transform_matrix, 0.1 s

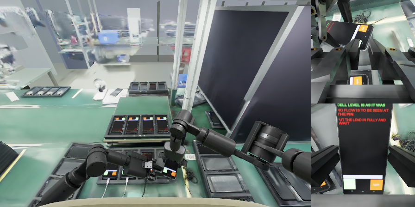R 472 -95 52, 15 -4 -99, -35 -94 -2, 73. L 408 -25 91, 9 -72 -69, -99 3 -17, 15. Base. Camera 113 0 753, 80 0 -61, 0 -100 0
right matrix: 0.924 -0.353 0.145 0.472 -0.352 -0.935 -0.038 -0.095 0.149 -0.016 -0.989 0.052; gripper: 0.073
left matrix: -0.142 -0.985 0.094 0.408 -0.694 0.031 -0.720 -0.025 0.706 -0.167 -0.688 0.091; gripper: 0.015
base: 0.000 0.000 0.000

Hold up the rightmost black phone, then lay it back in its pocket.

right matrix: 0.863 -0.484 0.147 0.461 -0.480 -0.875 -0.064 -0.115 0.159 -0.015 -0.987 0.056; gripper: 0.063
left matrix: -0.142 -0.985 0.094 0.408 -0.694 0.031 -0.719 -0.025 0.706 -0.167 -0.688 0.090; gripper: 0.017
